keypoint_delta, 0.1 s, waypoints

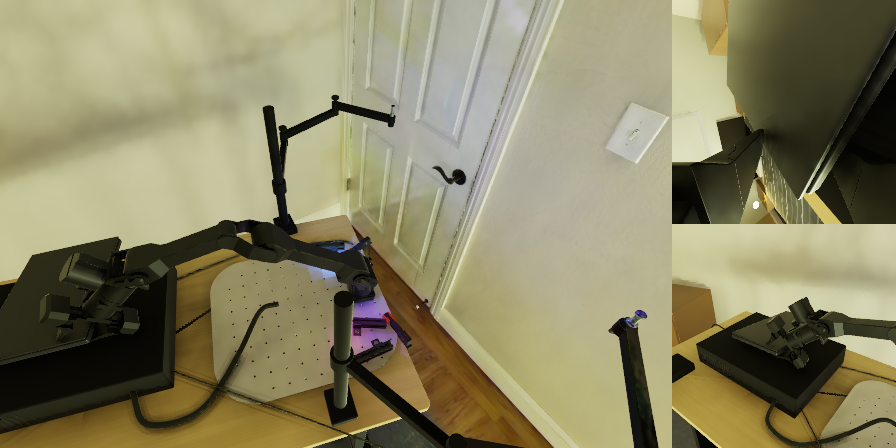R -566 737 380, -70 62 -36, 55 79 29, 51. Camera 870, 0 71 70, 100 0 0

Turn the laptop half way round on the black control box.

R500501501502505500498497497
